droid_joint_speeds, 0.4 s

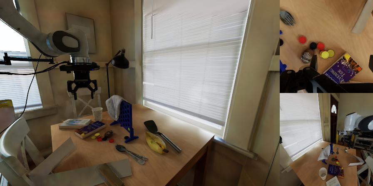R joints 10 -18 6 -143 -3 122 -37, 400 105 300, -5 -8 -100, -83 56 -1, 81. Camera 191 -527 474, 69 68 -23, 70 -71 0

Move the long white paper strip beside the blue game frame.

[0.06, 0.00, -0.10, -0.17, -0.07, 0.00, -0.70, 0.14]
